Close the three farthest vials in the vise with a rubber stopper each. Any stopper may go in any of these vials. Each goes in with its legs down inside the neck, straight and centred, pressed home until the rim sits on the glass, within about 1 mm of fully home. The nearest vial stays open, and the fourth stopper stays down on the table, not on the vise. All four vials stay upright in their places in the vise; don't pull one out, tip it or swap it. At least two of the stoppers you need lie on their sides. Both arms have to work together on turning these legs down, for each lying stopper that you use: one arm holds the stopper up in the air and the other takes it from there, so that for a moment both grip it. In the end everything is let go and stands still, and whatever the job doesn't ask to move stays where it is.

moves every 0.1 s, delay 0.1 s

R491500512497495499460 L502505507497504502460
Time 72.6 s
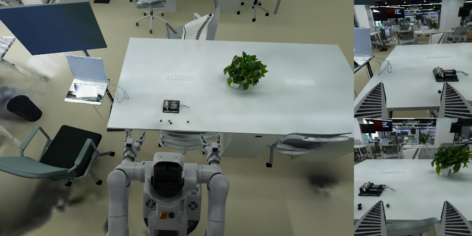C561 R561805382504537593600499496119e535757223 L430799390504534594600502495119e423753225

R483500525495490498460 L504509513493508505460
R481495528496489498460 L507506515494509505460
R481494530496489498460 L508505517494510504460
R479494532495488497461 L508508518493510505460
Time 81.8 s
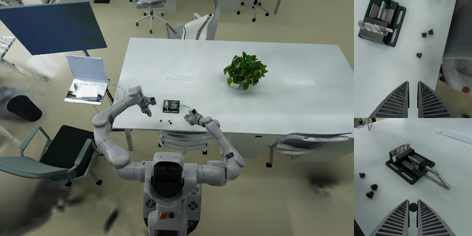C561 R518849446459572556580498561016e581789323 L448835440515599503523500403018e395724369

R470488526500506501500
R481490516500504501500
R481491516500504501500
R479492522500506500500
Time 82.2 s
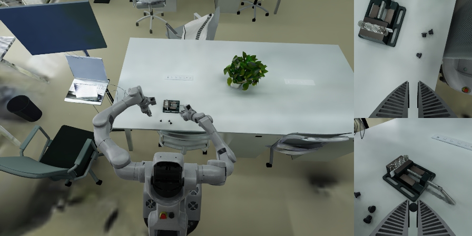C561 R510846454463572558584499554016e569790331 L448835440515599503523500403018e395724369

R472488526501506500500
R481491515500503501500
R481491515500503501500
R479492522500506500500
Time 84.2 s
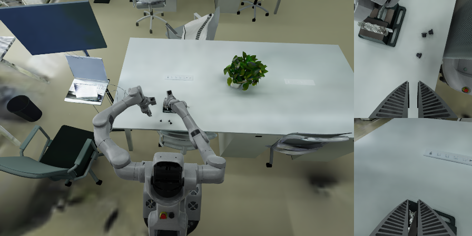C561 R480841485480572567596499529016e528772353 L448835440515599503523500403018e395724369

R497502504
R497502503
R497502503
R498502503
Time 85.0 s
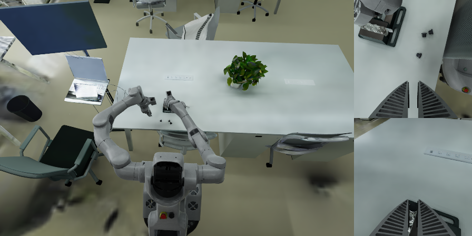C561 R479844486480572567596499529016e526770354 L448835440515599503523500403018e395724369

R499497501
R499498501
hold
hold
hold
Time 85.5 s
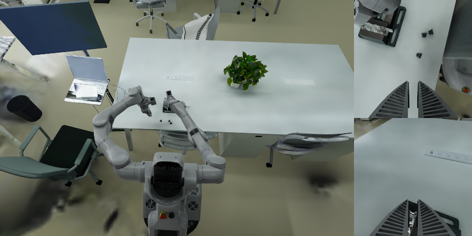C561 R479843487480572567596499529016e526770354 L448835440515599503523500403018e395724369

hold
R499501500
R499503500
R499502500
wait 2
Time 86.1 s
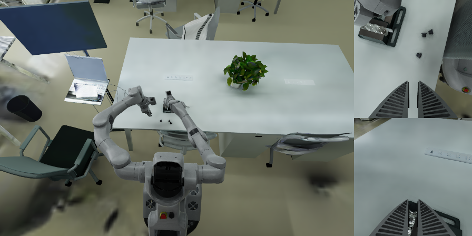C561 R479844487480572567596499529016e526770354 L448835440515599503523500403018e395724369

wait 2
R500502500
R500503501
R501504500
R500504500
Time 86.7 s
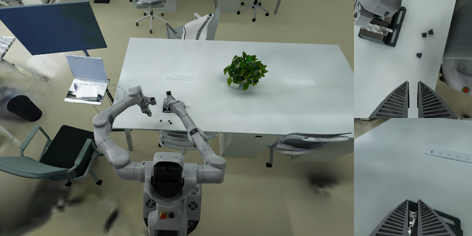C561 R479844487480572567596499529016e525770354 L448835440515599503523500403018e395724369

R500503500
R501503499
R501502498
R501502498
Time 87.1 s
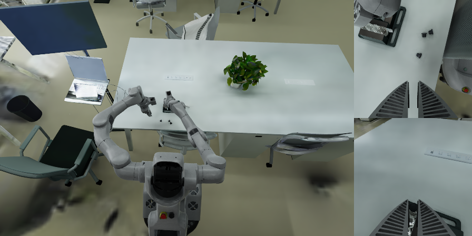C561 R479845487480571567596499529016e525770354 L448835440515599503523500403018e395724369

R501502499
R501503499
R500502499
R500502499
R501502499
R501502499
R500502498
R500502499
R501502499
R501503498
R500503498
R500503498
R500503499
R501503499
R501503498
R500503498
R500503498
R500503498
R501503498
R501503498
R500503498
R500503498
R501503498
R501503498
R500503498
R500504498
R500504498
R501504498
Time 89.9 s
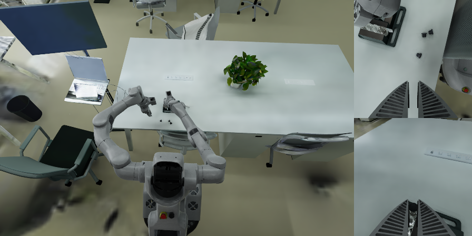C561 R479845488480571567596499529016e525770354 L448835440515599503523500403018e395724369

R501504498
R500504498
R500503498
R501503497
R501504497
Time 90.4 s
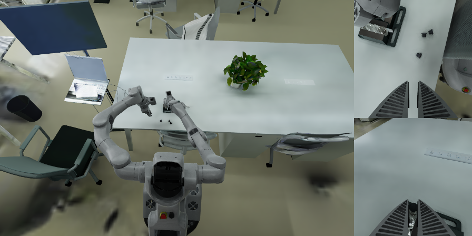C561 R479845488480571568596499529016e525769354 L448835440515599503523500403018e395724369

R501504497
R500504497
R500504497
R501504498
R501504498
R501504497
R501499497
R500494497
R500495498
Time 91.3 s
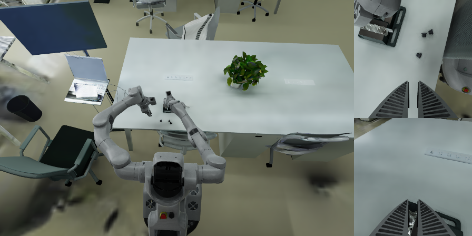C561 R479844487480571567596499530016e525770354 L448835440515599503523500403018e395724369

R501497500
hold
hold
hold
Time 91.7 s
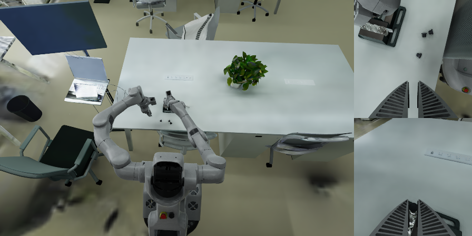C561 R479843487480572567596499530016e526770354 L448835440515599503523500403018e395724369

hold
hold
hold
hold
R500501500
R500502500
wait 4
R499502500
R499503500
R499504500
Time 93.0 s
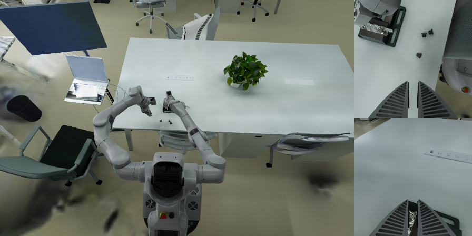C561 R479844487480572567596500529016e526770354 L448835440515599503523500403018e395724369

R499503500
hold
hold
hold
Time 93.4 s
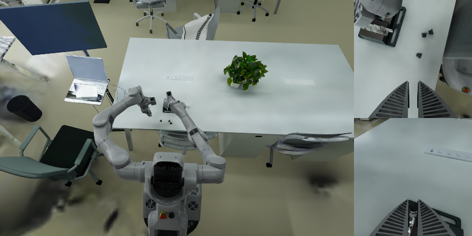C561 R479845487480572567596500529016e526770354 L448835440515599503523500403018e395724369

hold
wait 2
R500502500
R500503500
R500504500
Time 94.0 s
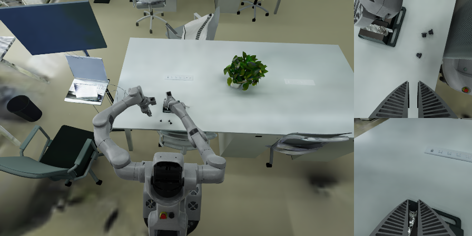C561 R479846487480572567596499529016e525770354 L448835440515599503523500403018e395724369

R499504500
R500502500
hold
hold
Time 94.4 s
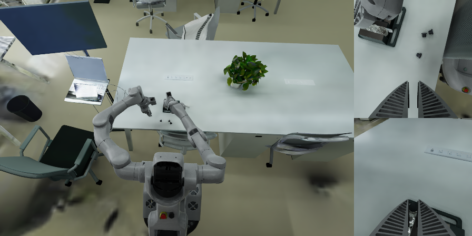C561 R479847487480571567596499529016e525770354 L448835440515599503523500403018e395724369

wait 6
R500501499500501500514
R500501499500501500509
hold
R499497501
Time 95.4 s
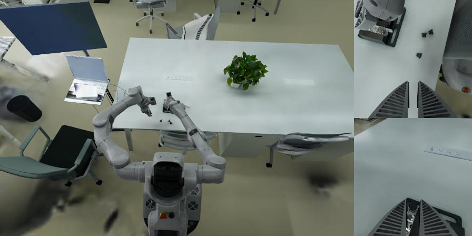C561 R479848486480572567596499529025e525770353 L448835440515599503523500403018e396723369

R500484498 Le501491501
R502471495 Le502489502
R511475485501497500500 L500495505
R519484476501495500500
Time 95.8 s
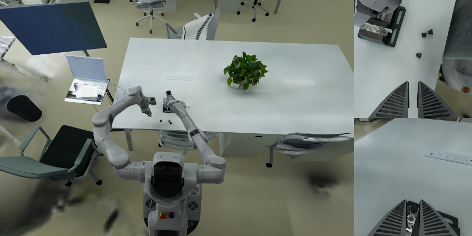C561 R479839485479571567595499530025e528773352 L448835440515599503523500403018e396722369

R524492474501495500500 L499502499
R524495474501495501500 L512505499
R525496472501494501500 L525506499
R526497471502494500500e545520482 L531507499
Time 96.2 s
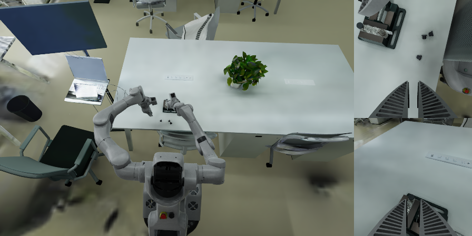C561 R486834474473569567593500537025e540783345 L451835441515599504523500403018e398722370

R518500482501496500500e532511490 L520506498e512498507
R521500483501496499500 L520506497e512498507
R521495476502494501500 L524504501
R526496472502494500500 L530506500
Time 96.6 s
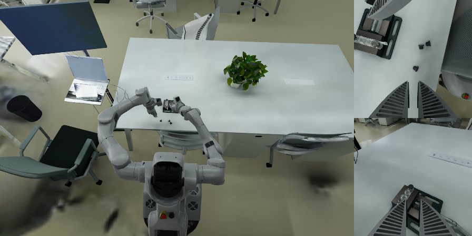C561 R492832465467567566589500545025e553788339 L461837440515599503523500403018e403723373

R519500482501497500500 L519506498
R517499481501496500500 L520506497
R519495475501494501500e541499484 L525507499
R525494473502494500500e548496480 L531509497
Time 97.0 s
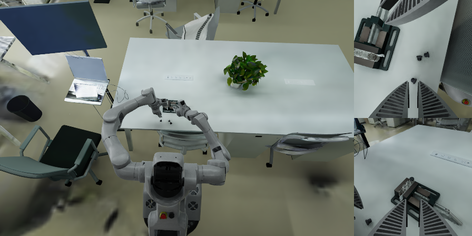C561 R499830454460566564585501553025e567790331 L472839440515599504523500403018e410725376

R520496485502497499500 L519507497
R517497483502496500500 L514510497
R516494479502495501500 L513512499
R519497479501495500500 L514513498
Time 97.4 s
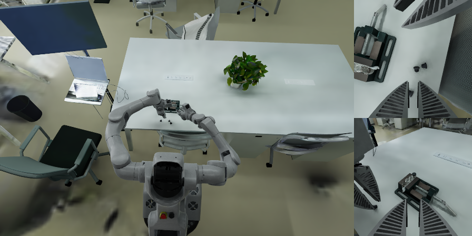C561 R507827446456564563582499558025e580789324 L480843439516599504523500403018e416727378

R515498482501496501500 L511511498
R511498489 L507508498
R505500494 L503510499
R500499498e506496500 L500512499
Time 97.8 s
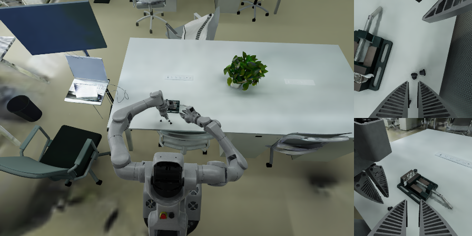C561 R511827441454563562580499561025e587787319 L483846439516599503523500403018e419729379

Re505496502 L500511499
R501497502 L500509500
R500497502 L499508501
R499498502 L499507500
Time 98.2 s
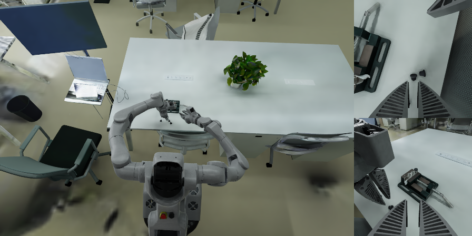C561 R511827440453563562580499561025e589786319 L483849439516599503523499403018e421731379

R499498501 L499507500
R500499501 L499507500
L499507501
L499504501
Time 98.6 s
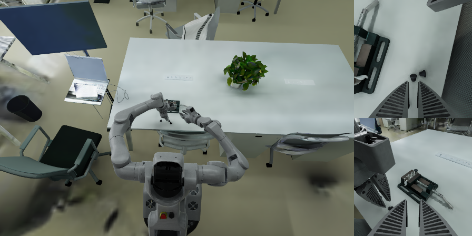C561 R511827441453563562580499561025e589786319 L483851439516599503523499403018e421732379

L499502500
L498502500
L498502500
L498501500
hold
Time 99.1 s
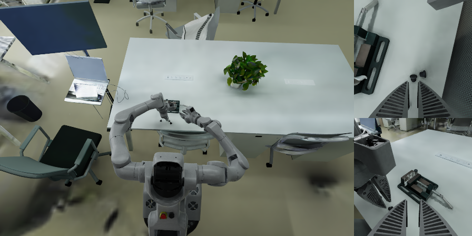C561 R511827441453563562579499561025e589786319 L483852439516599503523499403018e421733379

hold
hold
hold
hold
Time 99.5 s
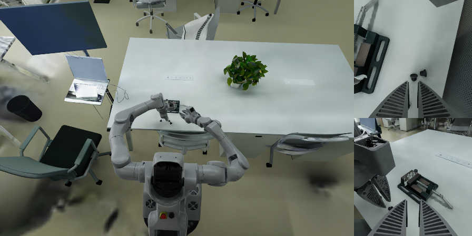C561 R511827441453563562579499561025e589786319 L483852439515599503523500403018e421733379

L501506500500499500500
L502511499500498500500
L503513497500497499500
L502509497
L499508497
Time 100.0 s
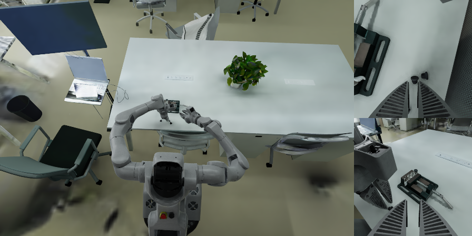C561 R511827441453563562580499561025e589786319 L484855439516599504525500403018e422735378

L500507499
L501507500
L502507500
L501507500
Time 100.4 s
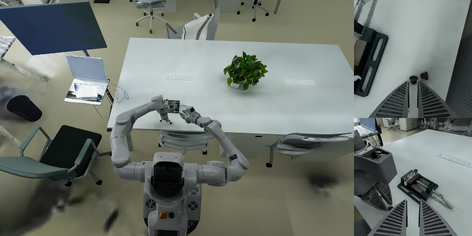C561 R511827441453563562580499561025e589786319 L484858439516599504526500403018e422736378

L501507500
L500505500
L500503500
L499502500
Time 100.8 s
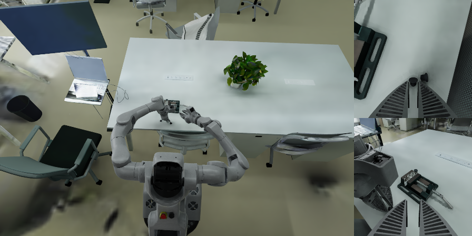C561 R511827441453563562580499561025e589786319 L484859439516599504526500403018e423737378

hold
hold
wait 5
L500500500500500500495
L500500500500500500495
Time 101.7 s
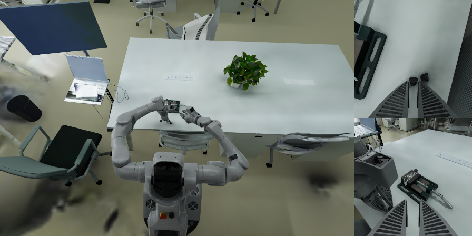C561 R511827441453563562580499561025e589786319 L484860439516599504526500403017e423738378

L500500500500500500494
L500500500500500500495
L500500500500500500495
L500500500500500500495
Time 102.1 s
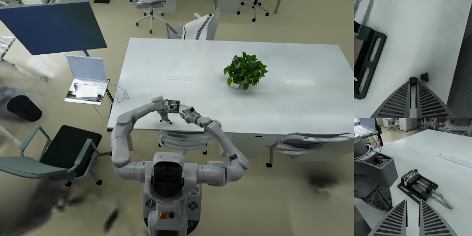C561 R511827441453563562580499561025e589786319 L484860439516599504526500403010e423738378

L500500500500500500495
L500500500500500500495
L500500500500500500507
hold
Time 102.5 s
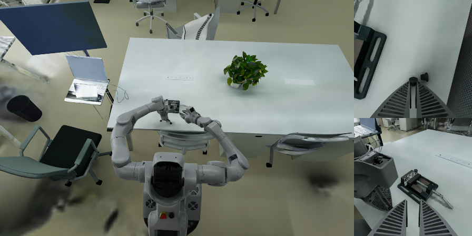C561 R511827441453563562580499561025e589786319 L484860439516599504526500403010e423738378

hold
hold
R490497501497503503500 L500485500
R480494503494507506500 L500470500
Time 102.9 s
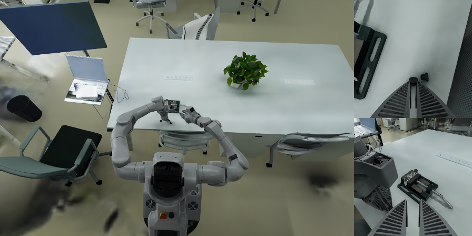C561 R510827441453563562580500560025e587787319 L484859439516599504526500403010e423737378

R480493503495507506500 L499470501
R476492502494507507500 L496470505501500494500
R472491503492510508500e460510513 L494466506503500487500
R466489504491511509500e456508514 L489473509504500483500
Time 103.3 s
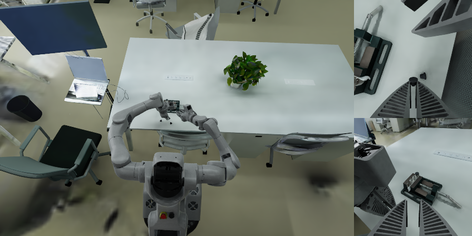C561 R502824442455564562586512550025e575792324 L484847440522597505525500403010e416733377

R468488506492510509500 L485485508504500482500
R467488505492510510500 L485492507504500482500
R466489503492511510500 L486493507505500482500
R464493505492510509500e464499506 L487494507505500482500
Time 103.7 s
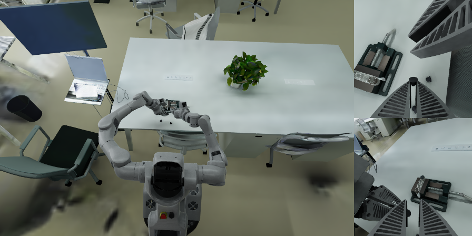C561 R491820445457565562590528533025e557794329 L481839444546588511524499403010e398735369

R465498507493508508500e476497506 L487495507504500483500
R481498509496506505500 L491498503502500489500
R486503507499502503500 L493498502501500491500
R489509507 L495495503501500490500
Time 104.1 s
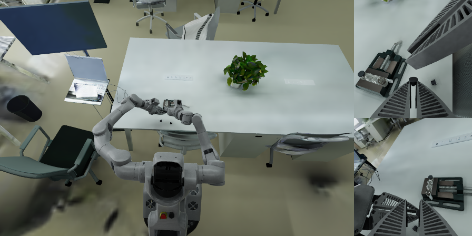C561 R479820448457566561589539521025e547793331 L477836448565575515523499403010e390740362

R493511507 L494496503502500491500e497513493
R495508507500501500500 L496497502502500492500e498512494
R497506506 L497503498500500494500
R497502503 L498499500500500494500
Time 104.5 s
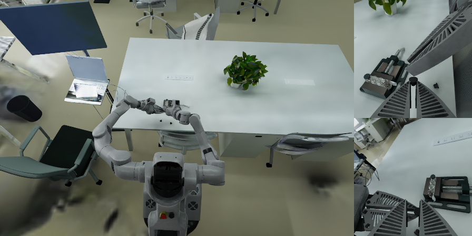C561 R477824451457566562590539521025e546793331 L475835449572567517523499403010e389743360

L499495503501500493500
L499495503502500493500
L498496502502501493500
L498496501501501493500
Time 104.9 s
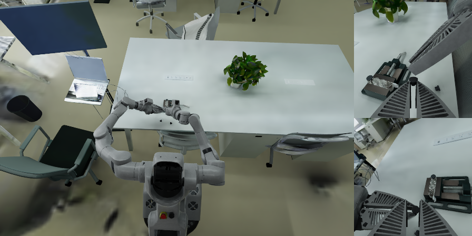C561 R476824451457566562590539521025e546793332 L473833451578560518522499403010e391746360

L499496503501500494500
L500497502501500496500
L501498500
L502498499
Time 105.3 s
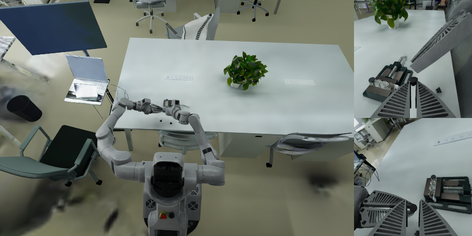C561 R476824451457566562590539521025e546793332 L473833452581556518522499403010e392748361

L502498499
L502498500
L501497500
L501498500
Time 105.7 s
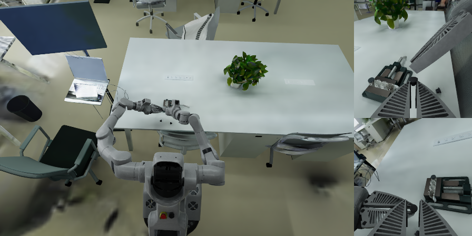C561 R476824451457566562590539521025e546793332 L473832451581555518522499403010e392748361

hold
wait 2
R498504501499500501500
R497507502
R497508502
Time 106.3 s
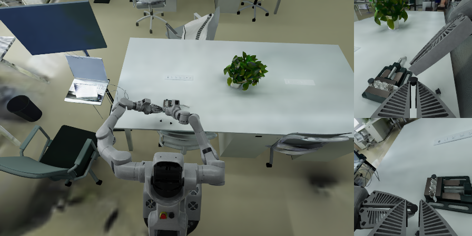C561 R476825451456566561589540520025e546793332 L473832451581555518522499402010e392748361

R497506502499500501500
R499505501
R499504501
R499505500
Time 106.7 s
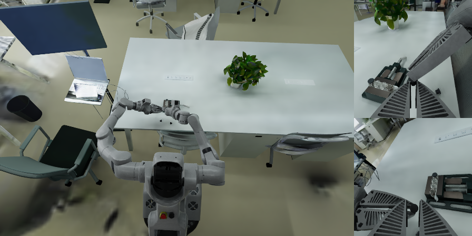C561 R474827452455566561589541520025e546793332 L473832451582555518522499402010e392748361

R498506499
R499506499
R500504499
R501503498
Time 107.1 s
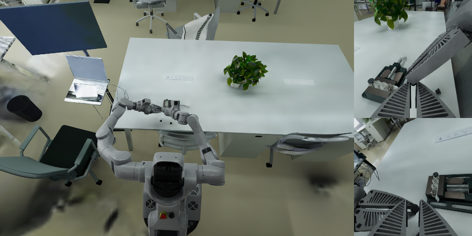C561 R474828452455566561589541520025e545793332 L473832451582555518522499402010e392748361

R501503498
R501503499
R501502499
R501502499
R501502499
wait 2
